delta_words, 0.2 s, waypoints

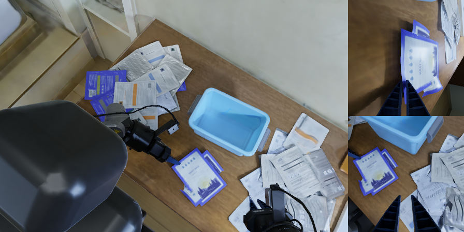R 236 867 61, -11 81 58, 99 7 9, 18. L 10 1020 213, 71 64 -29, 42 -72 -55, 6. Camera 1041, 0 93 36, 100 0 0

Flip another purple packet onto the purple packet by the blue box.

R right 0 tipaway 0 open 1 L left 1 up 1 near 1 tipaway 0 open 12
